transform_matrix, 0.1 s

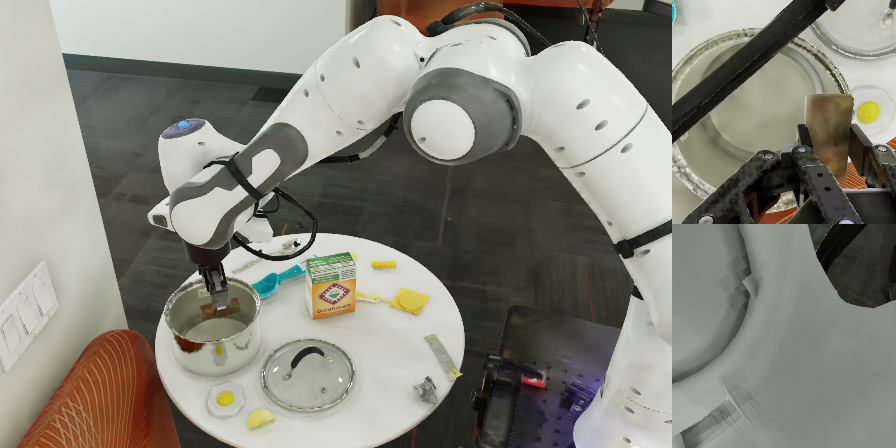R 675 -67 147, -8 1 -100, -61 79 5, 32. Camera 188 701 973, 27 -76 -59, -94 -33 0
matrix: -0.786 -0.614 -0.075 0.675 -0.616 0.788 0.005 -0.067 0.056 0.051 -0.997 0.147; gripper: 0.032

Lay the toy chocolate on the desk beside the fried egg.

matrix: -0.541 -0.840 -0.037 0.591 -0.840 0.542 -0.014 -0.008 0.032 0.024 -0.999 0.154; gripper: 0.000
